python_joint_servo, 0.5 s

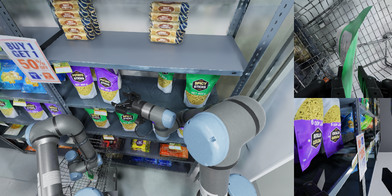R joints 115 -71 125 -230 -60 -177, 437 192 231, 57 82 -6, -81 58 10, 88. L joints 112 -9 112 -197 -88 152, 360 604 -516, 5 6 -100, -76 65 0, 26. Camera -115 59 801, 69 -3 -73, -8 -100 -3
right.servo_j([2.001, -1.232, 2.179, -4.021, -1.051, -3.090])
right.gripper.move(0.088)
left.servo_j([1.950, -0.150, 1.957, -3.445, -1.541, 2.649])
left.gripper.move(0.026)

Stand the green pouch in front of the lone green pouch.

right.servo_j([2.271, -1.356, 2.331, -4.018, -1.378, -3.088])
left.gripper.move(0.000)
